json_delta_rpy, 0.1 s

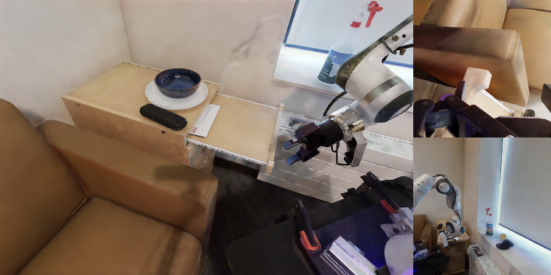R 352 33 18, 2 89 -45, 3 45 89, 85. Camera 62 418 470, 66 -27 -70, -33 -94 6

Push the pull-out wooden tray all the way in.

{"arm": {"position": {"x": 0.3, "y": -0.3, "z": -3.1}, "rotation": {"roll": 0.5, "pitch": 0.0, "yaw": 0.0}}}
